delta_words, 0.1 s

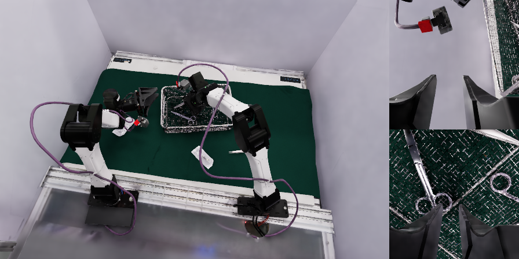R -6 880 585, -38 87 33, 67 0 75, 20. L -178 765 605, 97 1 25, 0 100 -2, 33. Camera 932, 0 88 48, 100 0 0

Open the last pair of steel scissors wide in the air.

R right 2 down 27 near 3 tipnear 1 tipright 1 close 1 L right 0 tipaway 0 open 1
